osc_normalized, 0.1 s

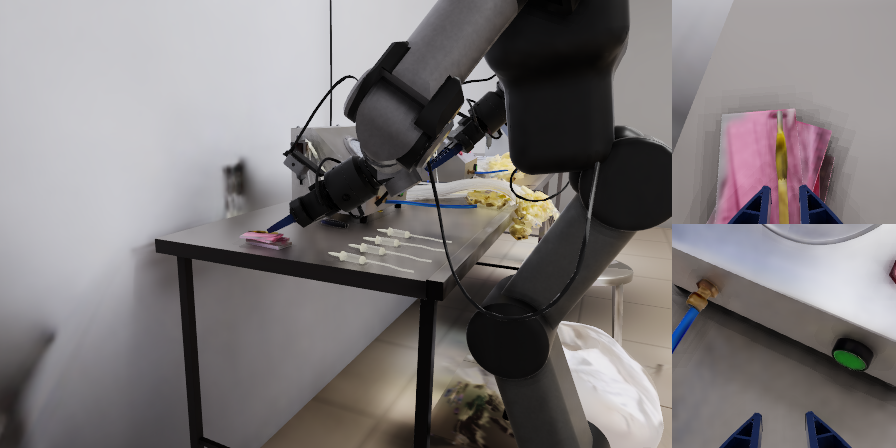R 284 -299 124, 66 35 -67, 47 -89 0, 20. L 463 143 33, 84 15 -53, 18 -98 -1, 13. Camera -117 952 265, 47 -86 -22, -88 -48 0

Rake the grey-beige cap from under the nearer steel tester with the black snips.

[0.024, 0.101, -0.026, 0.043, -0.043, -0.024, 0.49, -0.022, -0.008, 0.049, 0.000, 0.000, 0.000, 0.75]
